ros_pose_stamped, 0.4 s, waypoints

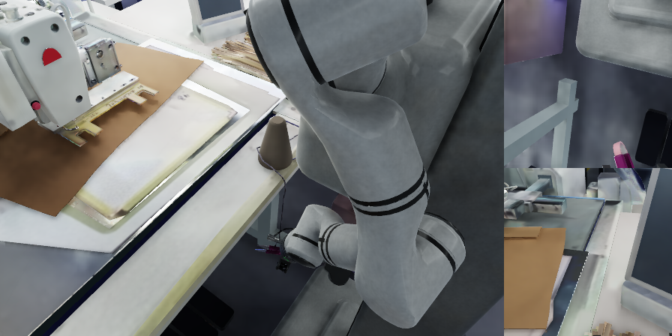R 425 -322 138, 78 22 -59, 25 -97 -3, 62. L 97 31 -236, 30 -37 -88, -13 89 -43, 45. Camera -112 478 554, 39 -58 -72, -83 -56 0
right_pose: {position: {x: 0.4248, y: -0.3218, z: 0.1377}, orientation: {x: -0.884, y: -0.107, z: -0.449, w: 0.069}}
right_gripper: {position: 0.0620}
left_pose: {position: {x: 0.0968, y: 0.0314, z: -0.2362}, orientation: {x: -0.098, y: 0.964, z: -0.207, w: 0.134}}
left_gripper: {position: 0.0448}

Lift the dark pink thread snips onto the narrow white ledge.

left_pose: {position: {x: 0.1022, y: 0.0255, z: -0.2457}, orientation: {x: -0.093, y: 0.964, z: -0.208, w: 0.136}}
left_gripper: {position: 0.0444}
